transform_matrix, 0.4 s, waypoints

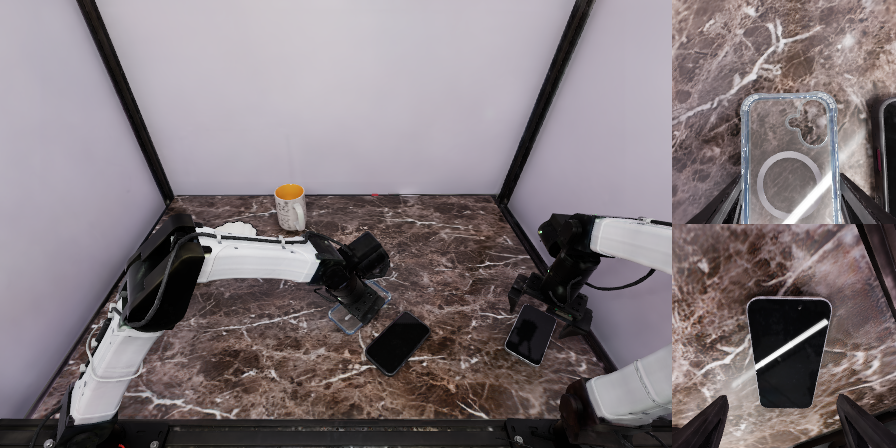R 214 -424 56, -3 1 -100, -64 -76 1, 93. L 277 -56 30, 32 -30 -90, -71 -70 -2, 75. Camera -175 -1 654, 76 0 -65, 0 -100 0
right matrix: 0.764 -0.644 -0.030 0.214 -0.644 -0.765 0.013 -0.424 -0.031 0.009 -0.999 0.056; gripper: 0.093
left matrix: 0.621 -0.713 0.325 0.277 -0.647 -0.700 -0.301 -0.056 0.442 -0.023 -0.897 0.030; gripper: 0.075

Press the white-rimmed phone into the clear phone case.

right matrix: 0.776 -0.630 -0.013 0.214 -0.630 -0.776 0.011 -0.428 -0.017 -0.001 -1.000 0.061; gripper: 0.094
left matrix: 0.624 -0.712 0.321 0.282 -0.639 -0.702 -0.314 -0.058 0.449 -0.009 -0.894 0.017; gripper: 0.063
